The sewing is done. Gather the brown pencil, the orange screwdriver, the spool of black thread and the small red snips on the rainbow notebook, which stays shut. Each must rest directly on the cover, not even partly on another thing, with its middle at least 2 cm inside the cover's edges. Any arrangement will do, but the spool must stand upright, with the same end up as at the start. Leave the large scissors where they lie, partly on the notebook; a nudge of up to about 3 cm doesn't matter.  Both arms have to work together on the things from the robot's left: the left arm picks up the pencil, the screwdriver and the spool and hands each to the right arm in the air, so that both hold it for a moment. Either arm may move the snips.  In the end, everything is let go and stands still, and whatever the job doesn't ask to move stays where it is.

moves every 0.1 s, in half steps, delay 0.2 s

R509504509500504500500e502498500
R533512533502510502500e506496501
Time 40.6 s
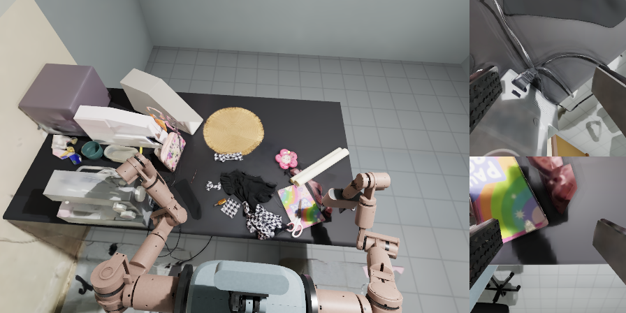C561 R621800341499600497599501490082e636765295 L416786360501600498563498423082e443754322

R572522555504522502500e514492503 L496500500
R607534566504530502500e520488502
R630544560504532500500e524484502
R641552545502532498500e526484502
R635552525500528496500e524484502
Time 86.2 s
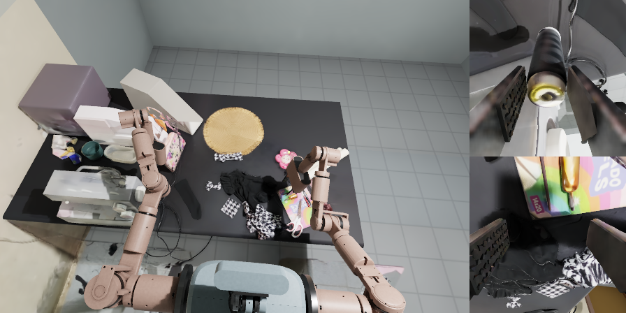C561 R568799371480598495516498401070e587750313 L407774385489596474591499458035e430703340

hold
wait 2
L500500500e502502500
L504502502500504500490e506504499
L508506503502508496490e508508499
L515508507503510494490e512514497
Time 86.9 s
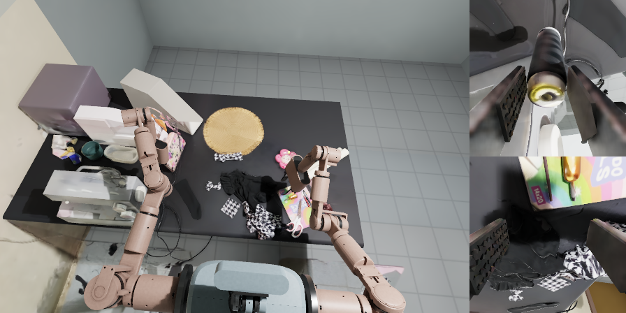C561 R568799371480598496516499401070e586749313 L407774385488596474591500458035e432702339

L517510508503512494490e514520497
L521512512505518491490e516524496
L526512516507520491490e518528496
L532512521509524491490e522530494
L536512525511530491490e522534494
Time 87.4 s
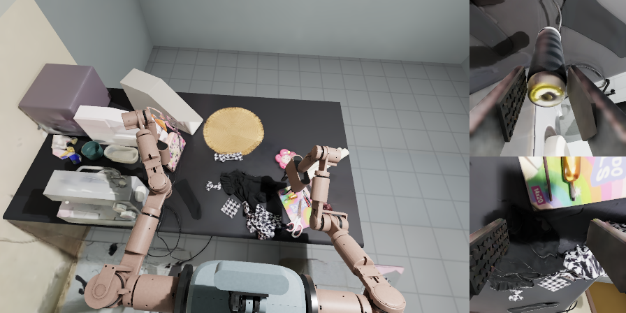C561 R568799371480598496516499401070e586749313 L410776387491597479585496447035e435707339

L541510528513534491490e523538492
L547508534515538491490e523540490
L554506537517542490490e525542488
L562502538519546492490e527546485
L572498537522552494490e528550481
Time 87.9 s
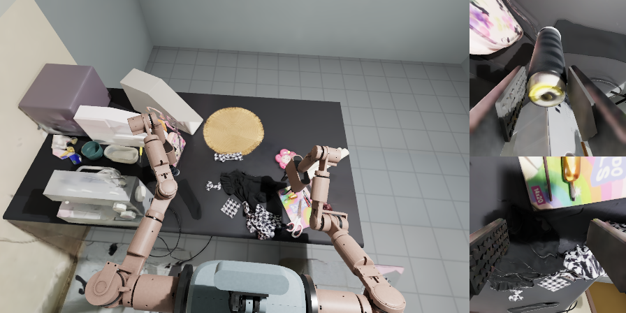C561 R568799371480598496516499401070e586749313 L421779395496600492563497423035e441716337

L582496536524558496490e530552479
L594494533526564498490e528554477
L605492526526568500490e528554475
L614492515524570502490e526552473
L623492504524574504490e524552474
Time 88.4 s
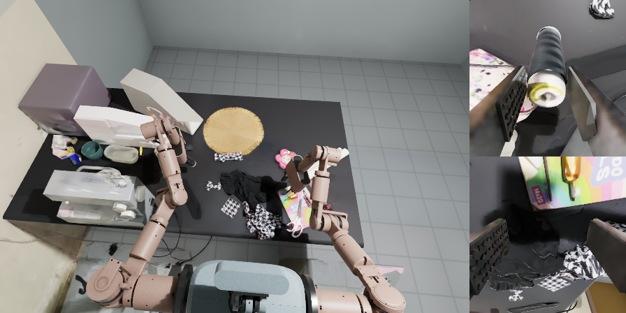C561 R568799371480598496516499401070e586749313 L441777405502599514515514402035e447728332

L632494492524576504490e521552472
L638496477522578504490e519550470
L641500461523578506490e517546470
L642504446521578506490e517546468
L636508433519578506490e515542470
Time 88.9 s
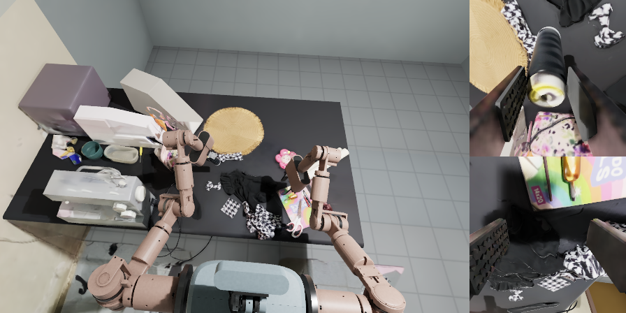C561 R568799371480598496516499401070e586749313 L474775404515594530450534420035e453740325

L629508423516574504490e511538473
L618512414515570505490e509536473
L606516412515566505490e509532473
L594516411512560503490e508530475
L580516414508552503490e506526477
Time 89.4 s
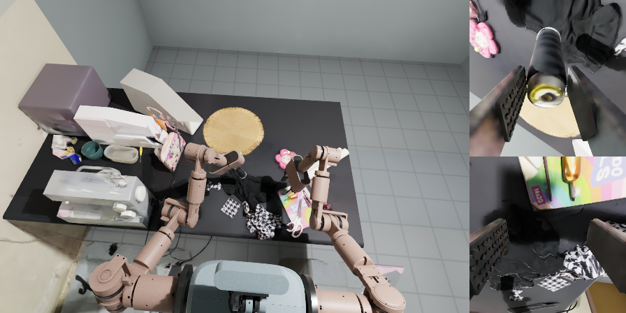C561 R568799371480598496516499401070e586749313 L507776386532590530411539476035e456750318

L563514424508544503490e504520482
L548512435506536501490e502518484
L533510451504526502490e503512488
L519508470502514500490e501508494
L509504487e500504498
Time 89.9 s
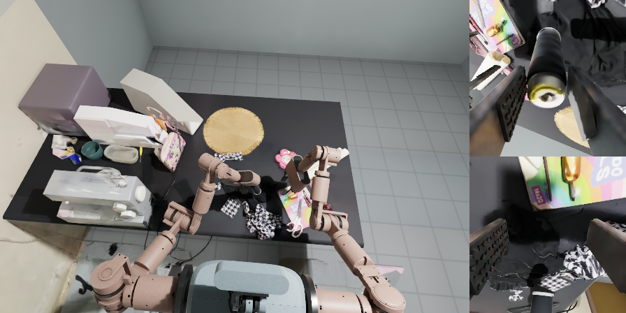C561 R568799371480598496516499401070e586749313 L524779367540589522409537517035e457756314

L502502496
hold
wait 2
R480492498500504504500e490500497
R427472489499514514500e467500491
R373448474494524527500e444498485
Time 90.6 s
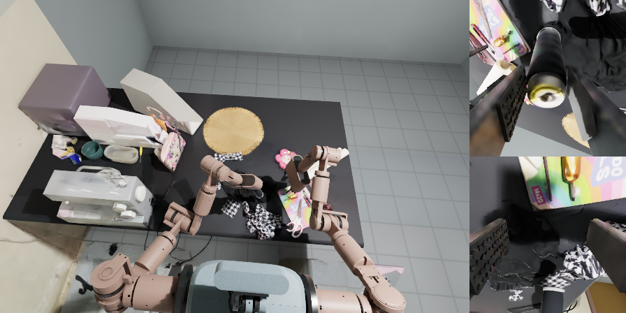C561 R568799371480598496515499401070e585749312 L527780364541589521410537521035e458757313

R348430462491526533500e432494480
R362428461491524531500e434494480
R407448471494516521500e454496484
R460478486497504508500e479498492
R491496495
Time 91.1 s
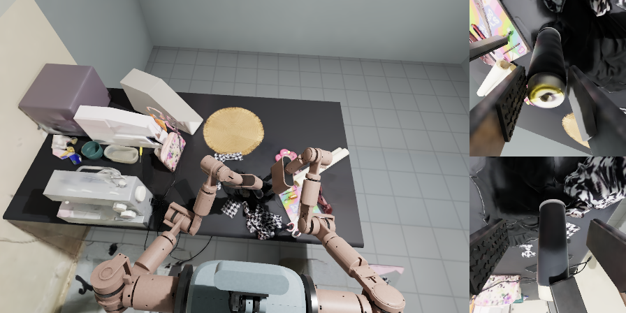C561 R536783364456590497493494400070e573748309 L527780364541589521410537521035e458757313

hold
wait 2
R488524501e495512490
R468568503e488530475
R462578500e485534471
R477544494e490520483
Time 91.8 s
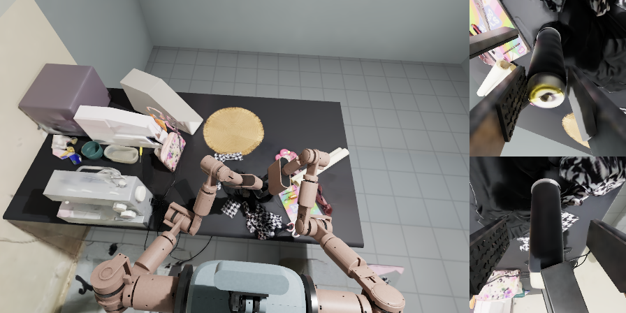C561 R534786364456590497492493401070e571749308 L527780364541589521410537521035e458757313

R494512497
hold
hold
hold
R500500500500500500460
R500500500500500500460
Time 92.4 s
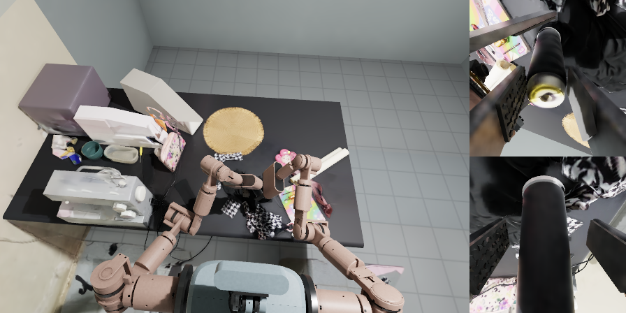C561 R530795363456590496493492401070e569753305 L527780364541589521410537521035e458757313

R500500500500500500478
R500500500500500500488
R500500500500500500489
R500500500500500500489
hold
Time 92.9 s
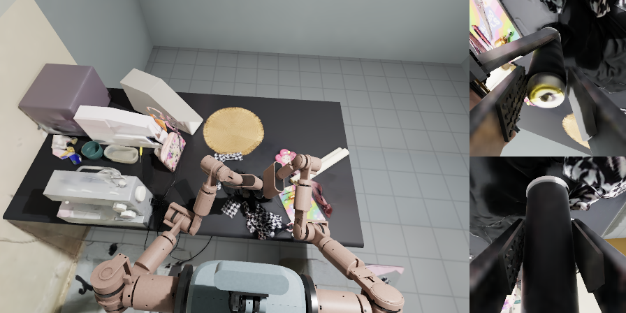C561 R530795363456590496492492401037e569753305 L527780364541589520410537521035e458757313

hold
hold
hold
L500500500500500500529
L500500502500500500529
L500500500500500500513
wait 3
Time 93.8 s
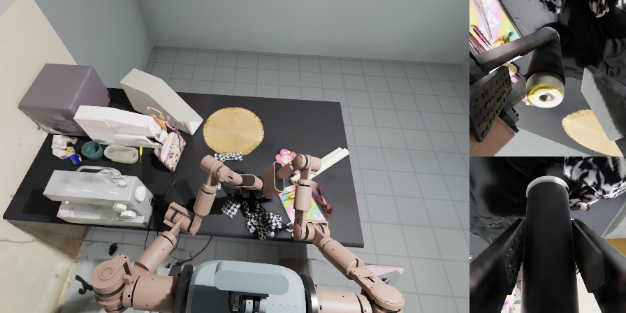C561 R530795363456590496493492401037e569753305 L526780364541589520410537521063e457756313

L487472495
L473444489
L466422483
L462414481e477454550
L477446492e476468538
L488482505
hold
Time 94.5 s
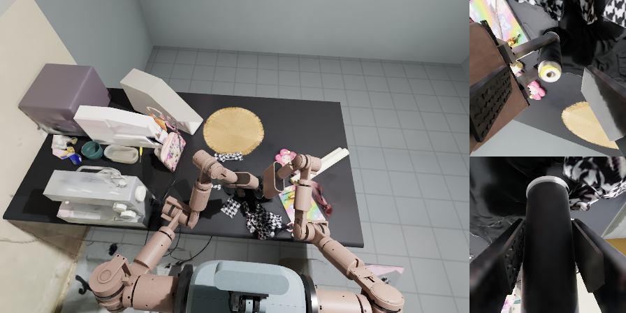C561 R530795363456590496493492401037e569753305 L520764360542589520410538521063e456750319

hold
hold
R516508496498500504490e512510499
R557530487493498511490e542530500
R612552471486498521490e584552500
R663562458485500530490e624570492
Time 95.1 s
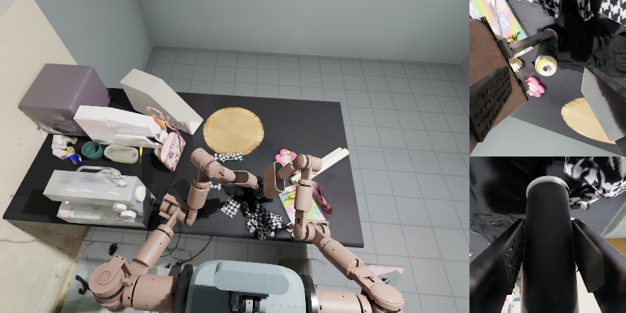C561 R532795363454588495494492400037e573754304 L519764360542589520410538521063e455749321

R700556449493502533490e651576480
R721538441503502532490e663570464
R723518435513504527490e662554454
R701498437518504520490e646538450
R659488443519502512490e618522455
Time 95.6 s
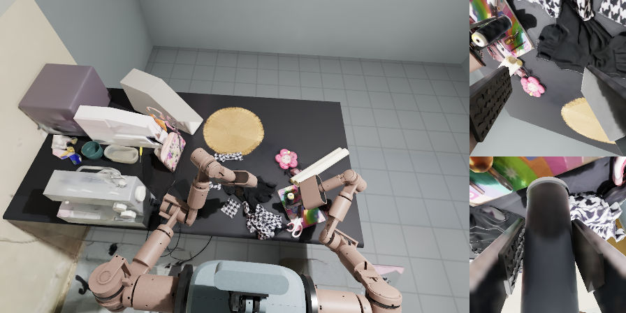C561 R576806351431572491501488401037e603769300 L519764360542589520410538521063e455749321

R601488462513500505490e573510469
R545496484e531502487
R510500497
hold
hold
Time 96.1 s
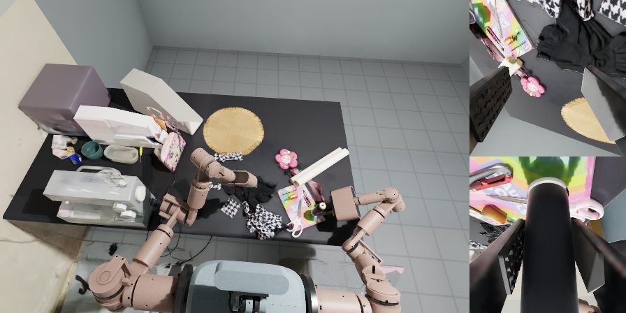C561 R604804341426567500500500400037e625774292 L519764360542589520410538521063e455749321

hold
R500508500
R500518500
R498524498
R498524498
R500524498e512510481
R500524500e516510480
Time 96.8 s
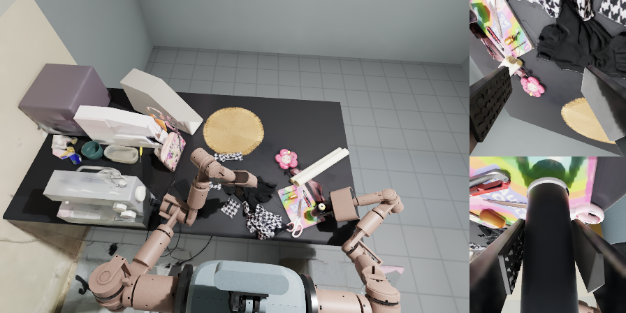C561 R604807341425567500500500400037e625775291 L519764360542589520410538521063e455749321

R502520498
R500514498
R500508500
hold
R500500500500500500521
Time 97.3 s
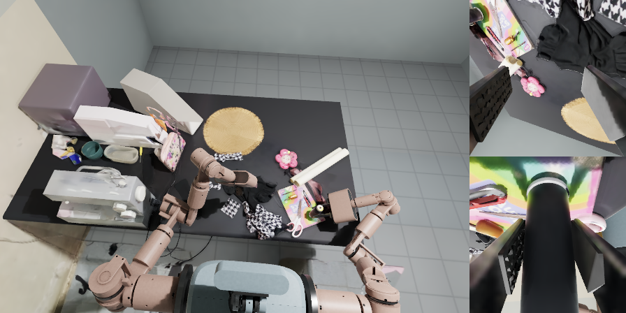C561 R603812341425567499500499400037e626777288 L519764360542589520410538521063e455749321

R500500500500500500521
R500500500500500500510
hold
hold
hold
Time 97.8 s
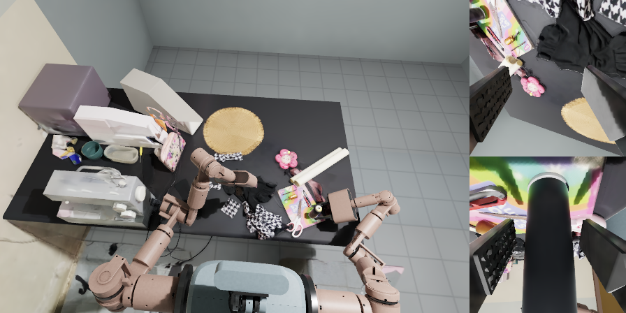C561 R604812341425566499500499400057e627776288 L519764360542589520410538521063e455749321

R522480500
R544460500
R568438502
R585424502e580450515
R557452503e557466505
R522486502
hold
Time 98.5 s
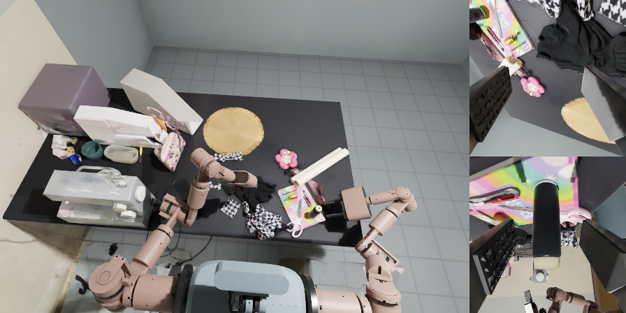C561 R617800341425567500500500400057e637770291 L519764360542589520410538521063e455749321

hold
hold
hold
hold
hold
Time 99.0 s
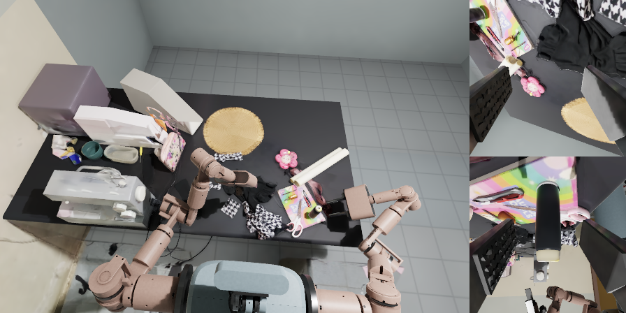C561 R618799341425567500500500400057e640768291 L519764360542589520410538521063e455749321

hold
hold
hold
hold
hold
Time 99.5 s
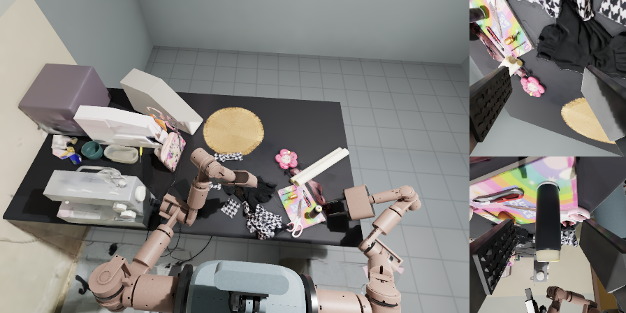C561 R618799341425567500500500400057e640768291 L519764360542589520410538521063e455749321

hold
hold
hold
hold
hold
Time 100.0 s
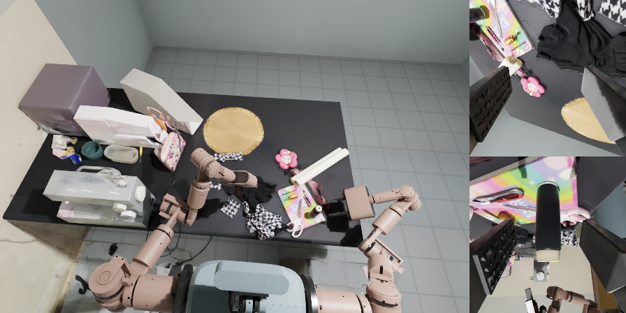C561 R618799341425567500500500400057e640768291 L519764360542589520410538521063e455749321

done
